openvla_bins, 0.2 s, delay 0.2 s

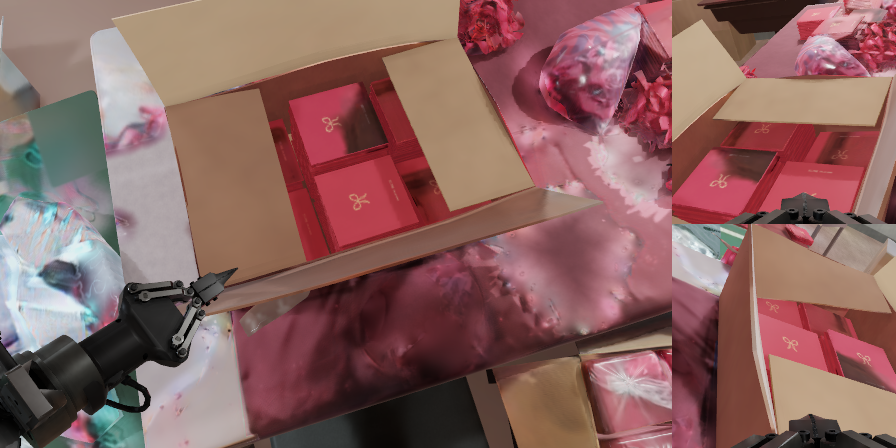R 460 -81 655, -90 6 42, -14 -98 -15, 0. L -117 54 540, 60 -44 67, 62 79 -4, 0. Camera 910, 4 -36 -93

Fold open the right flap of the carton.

128 129 129 126 129 128 0 157 104 154 129 120 154 0
